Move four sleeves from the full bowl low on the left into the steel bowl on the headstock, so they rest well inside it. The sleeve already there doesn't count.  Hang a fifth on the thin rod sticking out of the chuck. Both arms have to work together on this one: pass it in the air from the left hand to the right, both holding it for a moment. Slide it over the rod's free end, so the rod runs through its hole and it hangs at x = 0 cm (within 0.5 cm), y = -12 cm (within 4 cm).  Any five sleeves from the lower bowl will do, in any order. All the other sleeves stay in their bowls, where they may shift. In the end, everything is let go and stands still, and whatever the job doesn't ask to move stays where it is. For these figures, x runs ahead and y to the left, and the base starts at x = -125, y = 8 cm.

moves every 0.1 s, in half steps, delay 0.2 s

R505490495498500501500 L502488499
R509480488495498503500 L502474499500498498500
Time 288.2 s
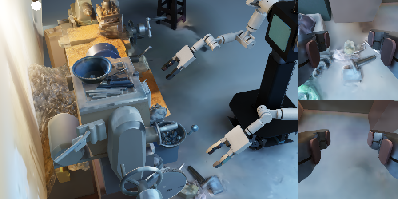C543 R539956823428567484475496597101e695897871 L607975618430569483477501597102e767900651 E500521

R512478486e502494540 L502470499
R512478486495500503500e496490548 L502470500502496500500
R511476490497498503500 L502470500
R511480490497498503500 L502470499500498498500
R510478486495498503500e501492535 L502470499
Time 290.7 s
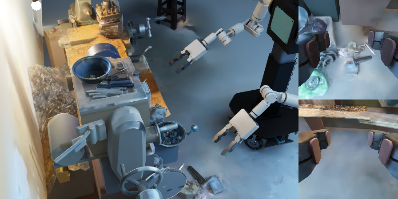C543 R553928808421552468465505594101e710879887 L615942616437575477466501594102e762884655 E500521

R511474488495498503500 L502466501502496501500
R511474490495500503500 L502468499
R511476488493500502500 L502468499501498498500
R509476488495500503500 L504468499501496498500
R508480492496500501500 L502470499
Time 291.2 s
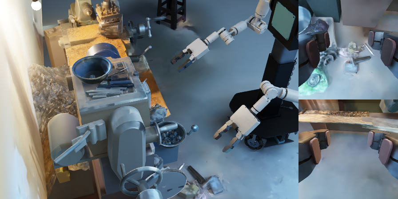C543 R557922805420549464463507593101e716872886 L616935616439576476463500593102e761877657 E500521

R508478492496500501500 L502472499
R508476492495500503500 L502470499501498498500
R511474488495498503500 L504470499501496498500
R511476490495498503500 L502466501
R509476490495500503500 L502468501502498499500
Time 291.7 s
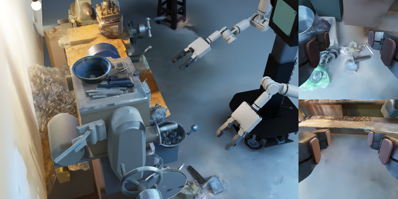C543 R559917802420546462461508592101e721866883 L618928615440576474461500592102e760870658 E500521

R511476490495500503500 L502468499502496499500e494468492
R511476490493500502500 L503468497
R508480494 L502472499501498498500
R508478492496500501500 L504472499
R509476490495498503500 L499470502502496501500e504470478
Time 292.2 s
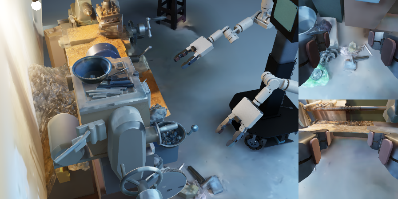C543 R562912799419542459460511591101e726859880 L619921615442577474459500591102e759863659 E500521

R509472490495500503500 L502468501e505466464
R508476492495500503500 L503468497501498498500
R511476490495500503500 L504468499
R508476492497500503500 L502466499500496500500
R509476490495500503500 L504468499
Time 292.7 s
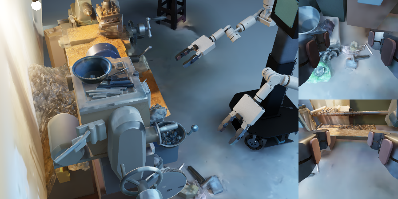C543 R565906796419538456457512590101e730852876 L620914614444578473456500590102e758856660 E500521

R508480492e512476487 L500474506504496501500e489474518
R508478494496500501500 L502472499e500472485
R508476492495498503500 L502470499502498499500
R508476492495500503500 L504468499
R508478492495500503500 L504470501504494501500
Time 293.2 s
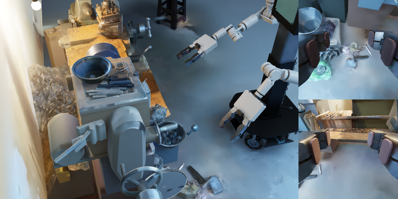C543 R568900793419535453455514588101e734845872 L622906612446579471455502589102e754847672 E500521

R508474492495500503500 L504468501502496499500e469458554
R508476492495500503500e511478488 L502470500e473462543
R508476492495500503500 L499468504504496501500e497470503
R508476492 L504470499
R508480492496500501500 L503472497500496500500
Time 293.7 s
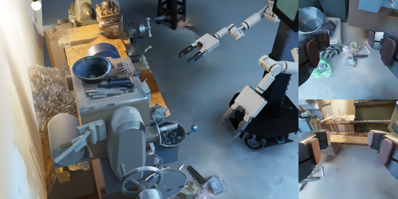C543 R571895791418530451453514587101e737840869 L622899615447580472452499588102e746838687 E500521

R508476492495498503500 L502470499e503480482
R508476492495498503500 L502468500500496498500e505482474
R508474492495500503500 L502466499
R508476492e507470471 L500468500502496500500e505478472
R508476492495500503500 L502468499e483472508
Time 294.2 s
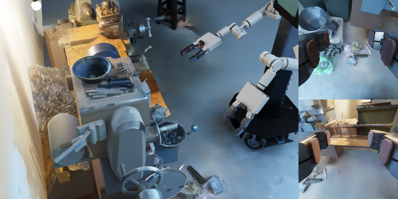C543 R574889788418527449451516586101e739832866 L624893613450581470449500586102e747832686 E500521

R509476490495498503500 L505468495499498498500
R508480494496500501500 L501472504502494499500e487478501
R506478493495500503500 L500470500502496499500
R506476491 L504470499502494499500
R510478492496500501500e511486482 L502466500502492499500e478482505
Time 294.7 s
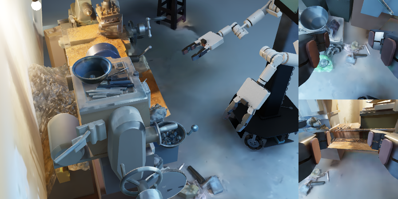C543 R577884785419523446449517584101e740826863 L625886614451582470446499584102e744825687 E500521

R509474490495500503500e505478479 L501468502502494499500
R508478492495500503500 L502468500502494499500
R509478490495498503500 L502468500502494500500e492480490
R508474492495500503500 L504466501502492499500
R508478494 L502472500502494499500
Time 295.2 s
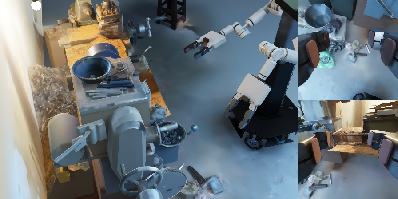C543 R580878782419519444447518583101e742822860 L627879613455584468441499581102e740820686 E500521

R508480492496500501500 L500474500502494499500
R509478490495498503500 L502474500502492499500
R509476490495498503500 L502472500502490499500
R508476492495500503500 L503474503502492499500
R508476492495500503500 L500474502502492499500
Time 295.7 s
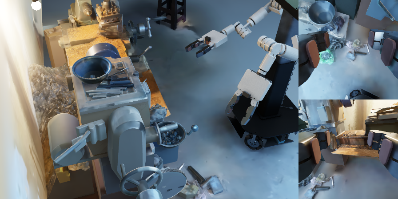C543 R583872780420515442445519581101e744819859 L629872614461586467435499576102e735816685 E500521

R509476490495500503500 L501474502502490499500
R509476490495500503500 L501472502502492499500e475504469
R506482493 L500480502502494499500e482508458
R505482495497500503500 L498480500502494499500
R508478492495498503500 L502482500503492497500
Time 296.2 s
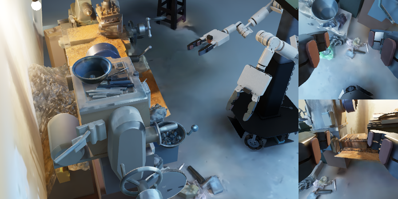C543 R586867777420511441443519580101e746819859 L630867615465588467430499571102e730815682 E500521

R508476492495498503500 L500480502502490499500e476502463
R511476490495500503500 L500480502502492499500e480506449
R508476492495500503500 L503478497501492496500
R509476490495498503500 L502478499502490499500
R508476492495498503500 L501478502502492499500e476498463
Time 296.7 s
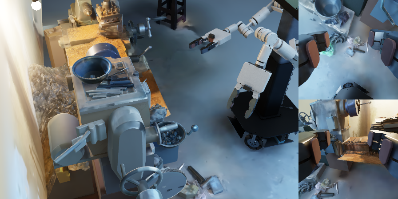C543 R589862774421506439441520578101e747818859 L632863616470590467425499566102e725815674 E500521

R505482495e511502488 L500484502502494499500e482502448
R505486495498502501500e512502486 L499484496500494498500
R503484497496502501500 L500488502500494498500
R503484497496500501500 L500488500500494498500e485498469
R503484497 L501490502e488500460
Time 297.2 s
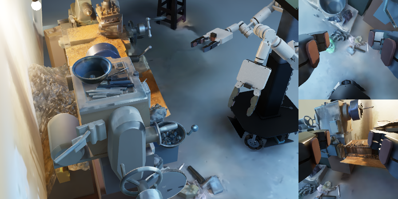C543 R591856771422502438439520577101e749817858 L633859616475591467420500560102e720813667 E500521

R503486497498500501500 L501488496500496500500
R503488497 L500490498502494500500
R500488498496500501500 L498490500e485496478
R502490499 L500492500500496498500e487498470
R500492500 L501492496
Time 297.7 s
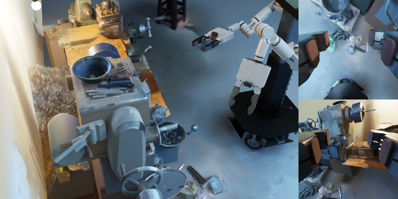C543 R593853770423500437438520576101e750817858 L633857617477592467418499557102e718812663 E500521

R498490500 L499492498500498500500
R500492500498500501500 L500494500502498500500
R500492500 L500494502502496500500e489498481
R498494500 L498494500e490498477
R498494500 L499492496
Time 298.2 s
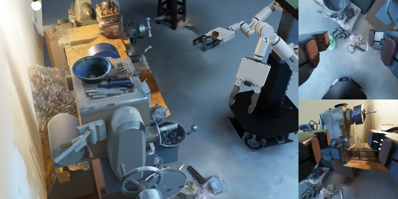C543 R594851769423498436437521575101e750817858 L634856617479592468416499554102e716811660 E500521

R498494501 L500494500500498500500
R498494501 L498496500
R500494502498502501500 L498496500e489498485
R500494502 L500496500500498498500e490498483
R498494501 L500494498
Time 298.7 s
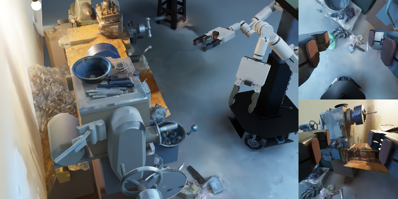C543 R595850768423498436437521575101e751816858 L634855617479592468415499553102e716810657 E500521

R498494501 L498494499
R498494501 L500496500500498500500
R498494500498500500500 L500496500
R498494500 L500496500500498500500e492498483
R498494501 L500496500502496499500e490498481
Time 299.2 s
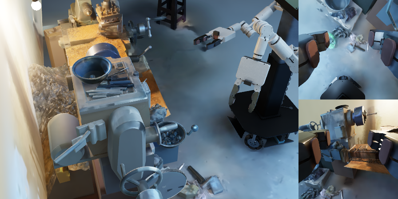C543 R595849768423497436437521575101e751816858 L634854617480593468415500552102e714810656 E500521

R497496503
R497498503
R495498503
R495498503
hold
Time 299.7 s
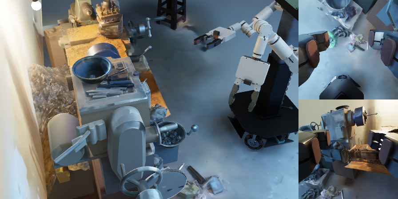C543 R596848767424497435436521574101e751816858 L634854617481593468414500551102e713809654 E500521

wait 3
B505499501
B509498501
B514497501
B517496501
B519495501
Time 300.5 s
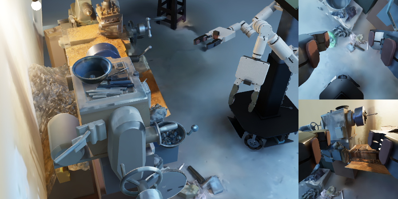C543 R595848767424497436436521574101e750816858 L633854617481593469414500551102e712809654 E500521

B519494501
B519494501
B519494501
B519494501
B518494501
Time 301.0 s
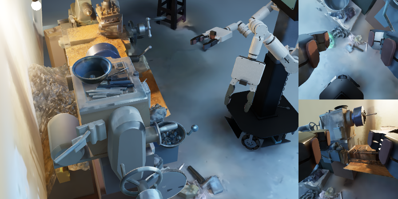C543 R588848767424497436436521574101e744816857 L627854617481593469414500551102e706809654 E500521

B518494501
B518495501
B519495500
B519495501
B519494501
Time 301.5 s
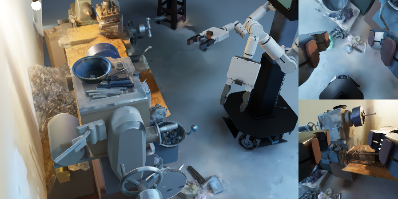C543 R583848767424497436436521574101e739816857 L621854617481593469414500551102e701809654 E500521

B519494501
B519494501
B518494501
B518494501
B518495502
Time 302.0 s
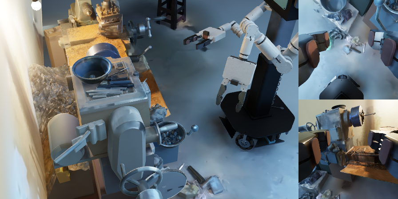C543 R576848767424497435436521574101e732816857 L615854617481593469414500550102e694809654 E500521

B519495501
B519495502
B519494502
B519494501
B519494501
